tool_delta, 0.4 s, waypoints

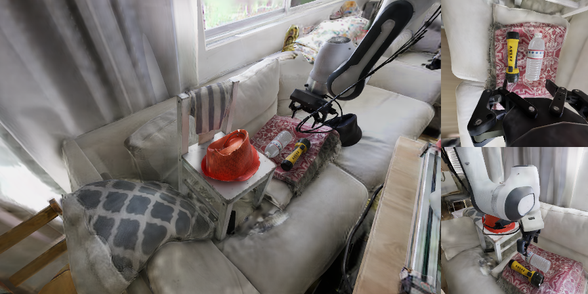R 319 576 739, -9 99 8, -76 -13 64, 88. Camera 900, -4 69 73, 100 6 0

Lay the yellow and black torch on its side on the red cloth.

R509486481502501501500
